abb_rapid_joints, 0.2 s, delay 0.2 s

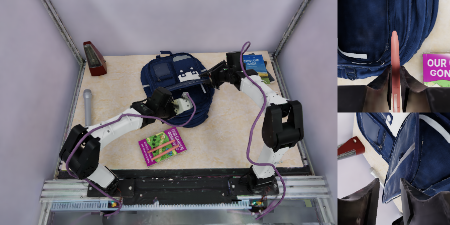R joints 13 103 81 -20 -19 72, 460 -117 177, 59 47 -66, -52 -40 -75, 29. L joints -42 89 60 -18 5 33, 309 39 126, 44 -52 -73, -89 -32 -31, 11. Camera -156 22 978, 48 3 -88, -1 -100 -4
T_ROB_R: MoveAbsJ [12.6,103.4,80.7,-20.4,-18.6,72.0], vmax, fine, tool0;
T_ROB_R: g_MoveTo 29.5;
T_ROB_L: MoveAbsJ [-41.7,89.0,60.5,-18.0,5.0,33.5], vmax, fine, tool0;
T_ROB_L: g_MoveTo 10.9;

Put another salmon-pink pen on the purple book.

T_ROB_R: g_MoveTo 30.3;
T_ROB_L: MoveAbsJ [-38.9,75.3,39.8,-4.5,16.5,23.9], vmax, fine, tool0;
T_ROB_L: g_MoveTo 0.0;
